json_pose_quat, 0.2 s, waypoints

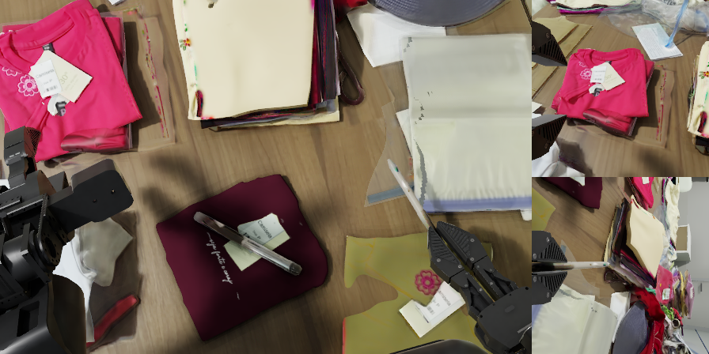R 199 -216 83, 89 22 -40, 24 -97 0, 10. L 429 270 165, 66 10 -74, -74 -11 -67, 59. Camera 190 39 860, 20 -5 -98, -27 -96 0
{"right": {"position": [0.199, -0.216, 0.083], "rotation": [0.066, -0.832, -0.101, -0.542], "gripper": 0.010}, "left": {"position": [0.429, 0.270, 0.165], "rotation": [0.271, -0.706, 0.610, -0.235], "gripper": 0.059}}

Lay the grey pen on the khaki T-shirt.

{"right": {"position": [0.174, -0.222, 0.073], "rotation": [0.050, -0.834, -0.082, -0.544], "gripper": 0.000}, "left": {"position": [0.430, 0.269, 0.165], "rotation": [0.270, -0.706, 0.612, -0.232], "gripper": 0.060}}
